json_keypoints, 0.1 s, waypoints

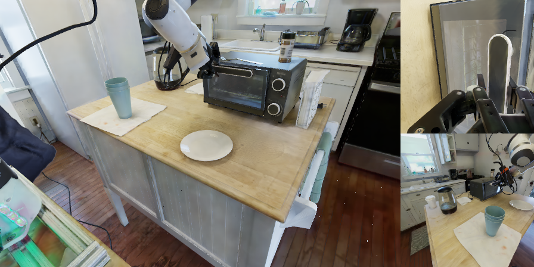R 697 -168 189, 77 -6 -63, 63 -7 77, 29. Camera 7 -549 404, 70 48 -53, 54 -84 -4
{"arm": {"points": [605.1, -160.6, 265.6, 682.1, -166.6, 170.6, 712.8, -170.0, 208.1]}}

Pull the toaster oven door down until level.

{"arm": {"points": [541.5, -150.5, 242.0, 617.7, -156.4, 146.4, 648.5, -158.5, 183.2]}}
